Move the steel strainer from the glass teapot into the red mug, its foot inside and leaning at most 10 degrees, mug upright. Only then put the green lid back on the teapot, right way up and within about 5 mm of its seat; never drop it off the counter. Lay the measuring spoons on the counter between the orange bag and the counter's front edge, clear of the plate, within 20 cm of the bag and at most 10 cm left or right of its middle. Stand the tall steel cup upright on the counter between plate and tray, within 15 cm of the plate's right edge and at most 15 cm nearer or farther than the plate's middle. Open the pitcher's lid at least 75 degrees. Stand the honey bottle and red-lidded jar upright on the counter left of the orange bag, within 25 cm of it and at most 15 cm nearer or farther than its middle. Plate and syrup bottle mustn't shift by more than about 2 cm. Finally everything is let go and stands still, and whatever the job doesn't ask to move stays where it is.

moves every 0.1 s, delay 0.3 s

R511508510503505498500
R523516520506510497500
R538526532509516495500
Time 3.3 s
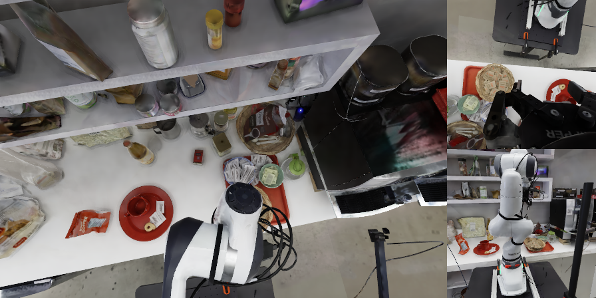C575 R502697229489594469405481477088e488622135

R549533539511520493500
R555538543512523492500
R556539545512524492500
R555539545512525492500
R555538546512525492500
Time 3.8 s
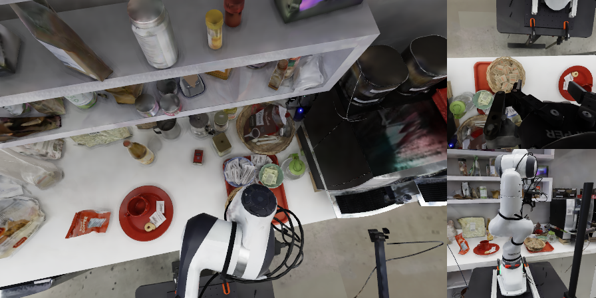C575 R512704239489598481401487489088e489623138

R554538547513525492500
R553538548513525492500
R553538549513525493500
R553539549514525494500
R554538550514525494500
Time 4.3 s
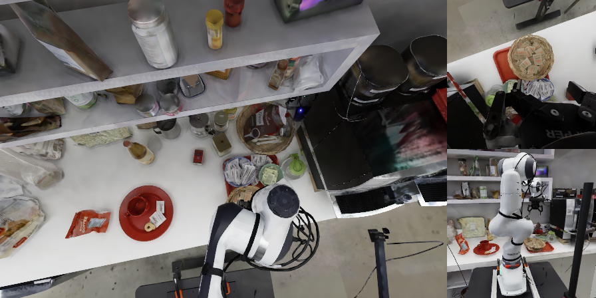C575 R533718256498600500402498517088e491624148

R556538550514525494500
R557539551512523494500
R557540551511522494500
R557544551510519495500
R557547550508516495500
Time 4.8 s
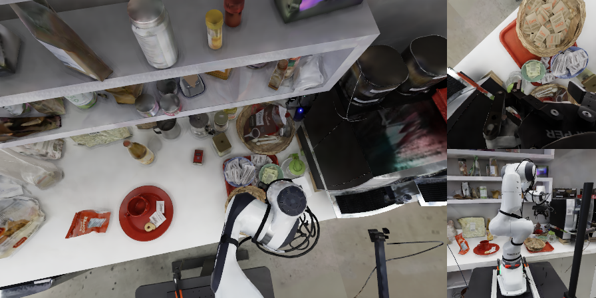C575 R552733272510598517411501546088e493629163

R556551548506512497500
R555553547505509498500
R549550543503506499500
R544547540502503499500
R530531531
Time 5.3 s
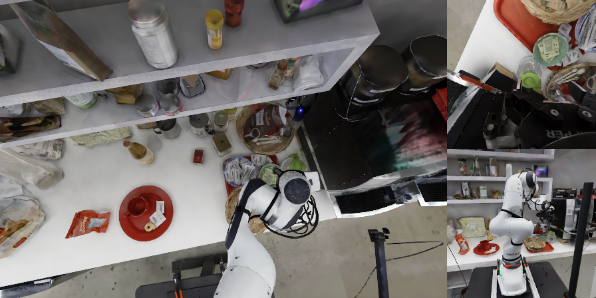C575 R571749287521595524422501563088e497641182

R518516523
R508504517
R503497513503499501500
R501495509503499502500
R502497507
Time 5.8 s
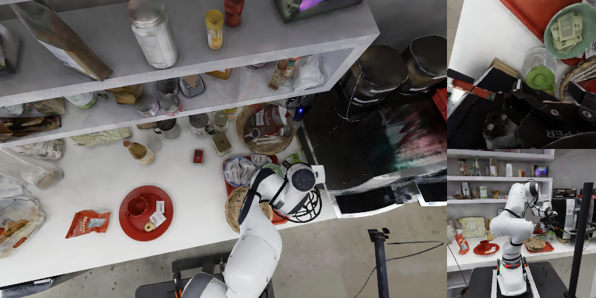C575 R583764295524594523425502566088e504655194

R502499504
R502500502
hold
R499502500
R498502500
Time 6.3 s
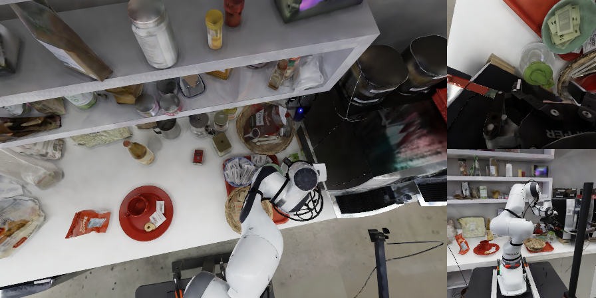C575 R584763298523594526425500566088e505656195

R499501500
R499500500
R500500499
hold
hold
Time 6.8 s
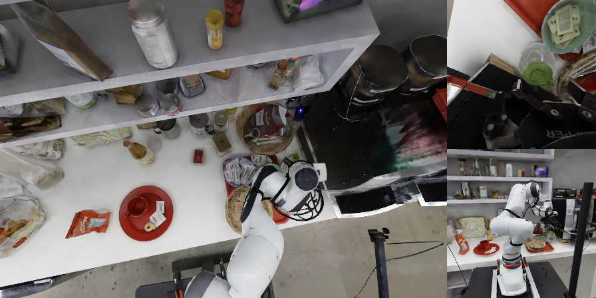C575 R584763298522594526425499566088e505657195

R505513504
R511526509
R514535512
R516541514
R514538513
R512532513
R508519511
R506508510
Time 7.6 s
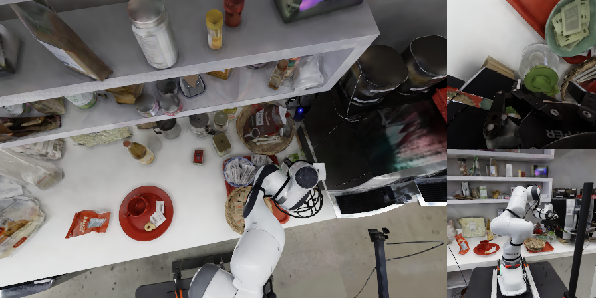C575 R586772299521595525425499566088e508663198

R504501508
R503497507
R503497505
R503498504
R502500502
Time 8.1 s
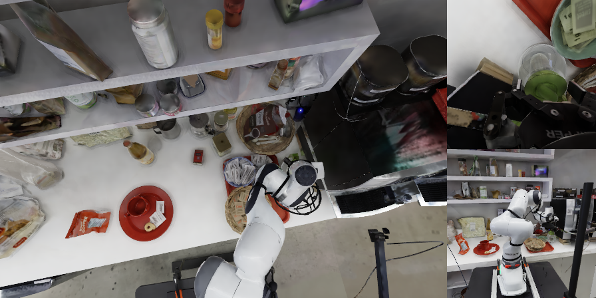C575 R588779301521595524425500566088e510670201

hold
hold
hold
hold
hold
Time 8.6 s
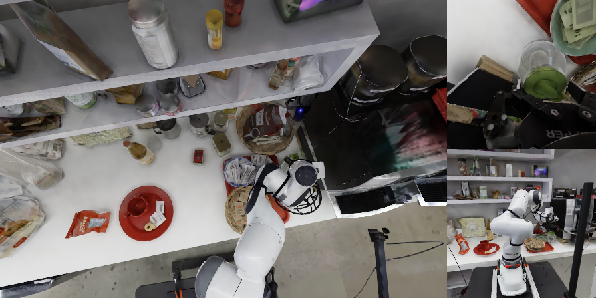C575 R589779302522594526425499566088e510670201

hold
hold
R500499499499500500460
R500499499499500500460
R500499499499500500460
R499499499499500500460
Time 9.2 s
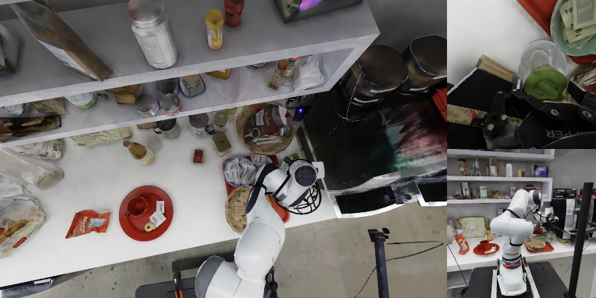C575 R589779303522594526425499566087e511670201

R499499499499500500460
R500499499499500500460
R500488499
R500476499
R500467491
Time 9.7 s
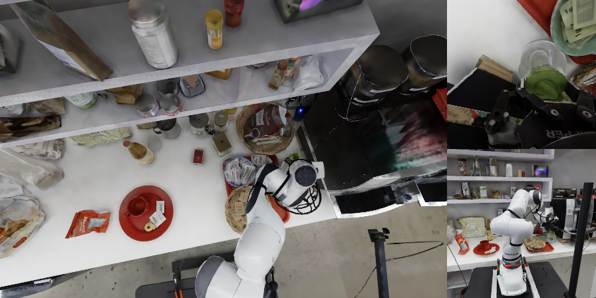C575 R589779303522594526425499566077e510670201

R501460483
R503472459
R503487437
R503507423
R503519419
R499534432
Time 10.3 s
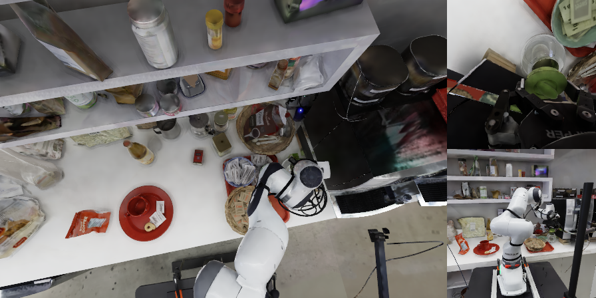C575 R591770300523594527425499566077e510665198

R495543448
R493549464
R494552475
R497550484
R500548489
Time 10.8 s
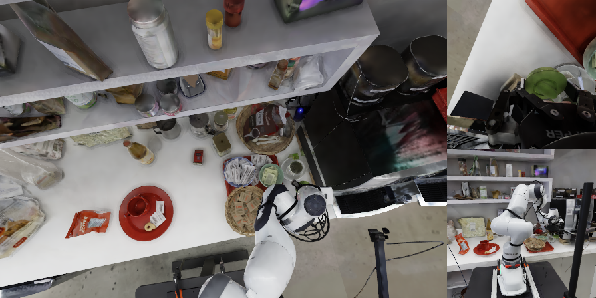C575 R595781276522594524425501566077e513658193

R502540495
R502532499
R503519503
R504509506
R504502506
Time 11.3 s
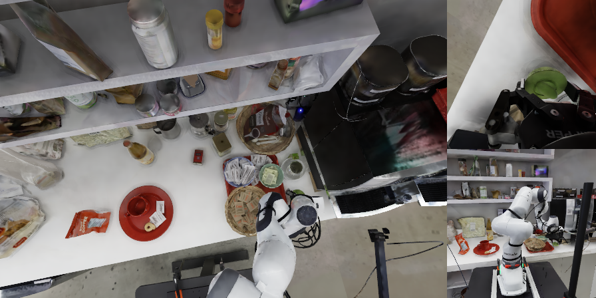C575 R593799268521595524424501565077e518664194

R503501505
R503501504
R503501504
R503501503
R502501502
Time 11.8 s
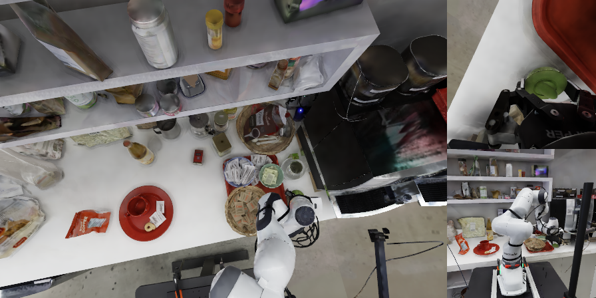C575 R593803269522595524424501565077e520667195

hold
hold
hold
R499500500500500500514
R500500500500500500512
